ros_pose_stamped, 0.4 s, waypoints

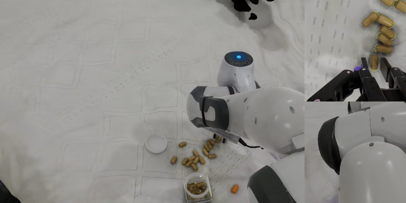R 634 -307 29, -3 0 -100, 94 34 -3, 26. Camera 268 243 1011, 49 -37 -79, -61 -80 0
pose: {position: {x: 0.6344, y: -0.3067, z: 0.0288}, orientation: {x: -0.573, y: -0.819, z: 0.009, w: 0.010}}
gripper: {position: 0.0259}

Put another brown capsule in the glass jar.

pose: {position: {x: 0.6369, y: -0.3049, z: 0.0268}, orientation: {x: -0.573, y: -0.820, z: 0.003, w: 0.003}}
gripper: {position: 0.0269}
